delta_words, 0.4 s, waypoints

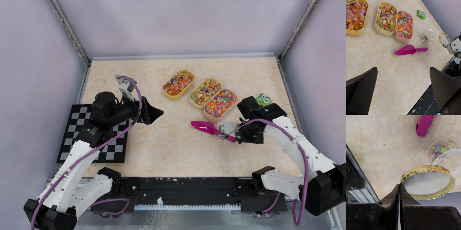R 297 823 334, -3 100 8, 9 -7 99, 1. L -102 679 412, 73 29 62, 67 -47 -57, 86. Camera 953, -3 87 49, 100 4 0

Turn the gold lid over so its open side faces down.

R left 70 up 10 away 28 tipnear 1 cw 25 tipleft 20 close 1 L right 0 tipaway 0
